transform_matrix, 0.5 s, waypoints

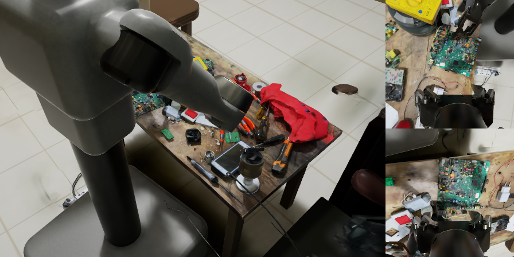R 361 153 92, 41 13 -90, 21 95 23, 88. L 370 324 160, 0 -9 -100, -100 1 0, 88. Camera -325 -591 947, 52 44 -73, 64 -77 0
right matrix: -0.886 0.209 0.413 0.361 0.283 0.950 0.128 0.153 -0.366 0.231 -0.902 0.092; gripper: 0.088
left matrix: -0.006 -1.000 -0.001 0.370 -0.996 0.006 -0.090 0.324 0.090 0.001 -0.996 0.160; gripper: 0.088

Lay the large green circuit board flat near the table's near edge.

right matrix: -0.886 0.184 0.425 0.375 0.248 0.964 0.100 0.153 -0.391 0.194 -0.900 0.076
left matrix: -0.006 -1.000 -0.002 0.370 -0.996 0.006 -0.090 0.325 0.090 0.002 -0.996 0.160
